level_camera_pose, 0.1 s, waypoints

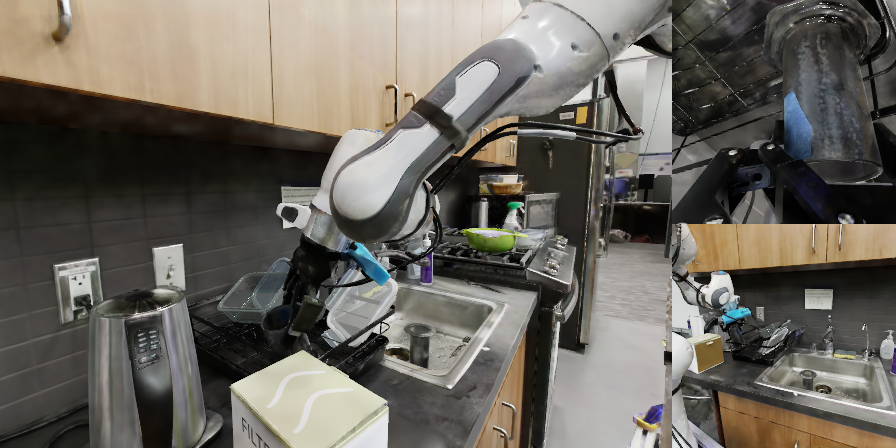R -90 241 522, -42 90 9, 26 22 -94, 64. Camera 401, 0 12 99, 100 2 0
R478560380458590509526522406064

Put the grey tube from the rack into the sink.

R480545385459591508525520405024
